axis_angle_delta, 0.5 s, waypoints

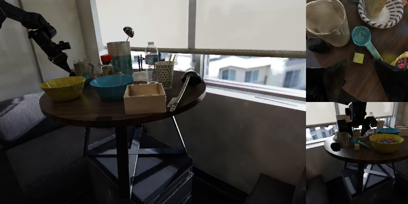R 457 262 88, 42 -16 -89, -30 -95 3, 51. Camera -6 -608 253, 74 56 -38, 59 -81 -5

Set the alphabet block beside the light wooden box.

position: 1.2 0.0 -6.2; rotation: -0.01 0.06 1.00 0.9; gripper: 5.2
